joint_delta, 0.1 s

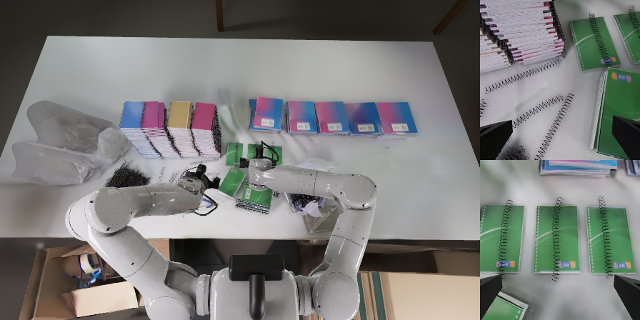R joints 5 -63 -22 -100 146 1 -67, 500 -46 158, 54 -4 -84, -6 -100 1, 89. L joints 131 57 -104 -127 -143 -8 24, 430 174 166, 55 -13 -82, -23 -97 1, 89. Camera 58 47 1235, 39 -1 -92, 0 -100 2

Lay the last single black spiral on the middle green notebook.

R499504506491498498495501 L500500500500500500500501
